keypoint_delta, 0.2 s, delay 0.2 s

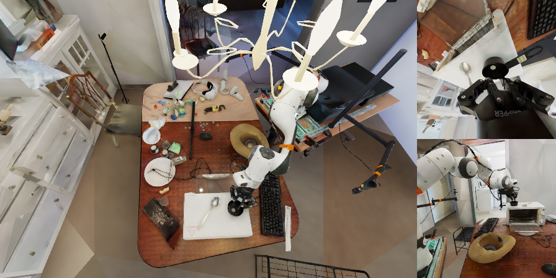R 146 929 205, -29 86 -41, 84 2 -55, 27. Camera 1195, 0 84 55, 100 0 0

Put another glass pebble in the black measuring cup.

R506478570510509515498507514
